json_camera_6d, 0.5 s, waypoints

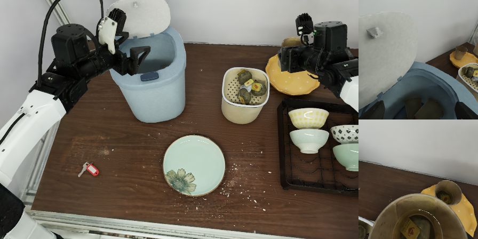R 331 -197 811, -10 -42 90, 98 -17 3, 73. L -114 -199 723, 65 -52 56, 75 56 -35, 80. Camera 862, -7 -46 -89
{"right": {"position": [0.331, -0.197, 0.811], "rotation": [-0.145, -0.890, -0.431, 0.984, -0.174, 0.028], "gripper": 0.073}, "left": {"position": [-0.114, -0.199, 0.723], "rotation": [0.131, -0.645, -0.753, 0.751, 0.560, -0.349], "gripper": 0.080}}

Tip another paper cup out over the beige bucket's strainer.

{"right": {"position": [0.328, -0.205, 0.784], "rotation": [-0.145, -0.874, -0.464, 0.985, -0.171, 0.014], "gripper": 0.070}, "left": {"position": [-0.114, -0.199, 0.723], "rotation": [0.129, -0.646, -0.752, 0.752, 0.559, -0.351], "gripper": 0.081}}
